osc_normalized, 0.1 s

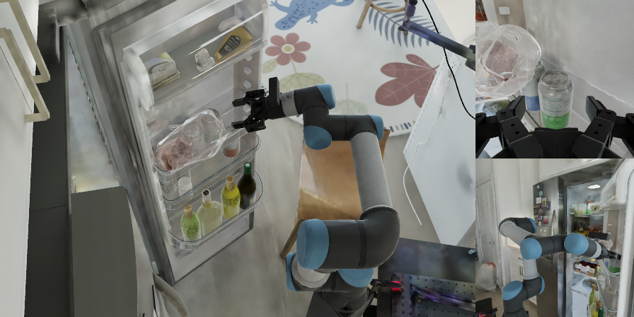R 538 19 1205, 63 70 -34, 74 -67 0, 75. Camera -283 703 2588, 42 -35 -84, -65 -76 0

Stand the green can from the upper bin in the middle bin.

[0.028, 0.032, -0.023, 0.000, 0.000, 0.000, -0.76]
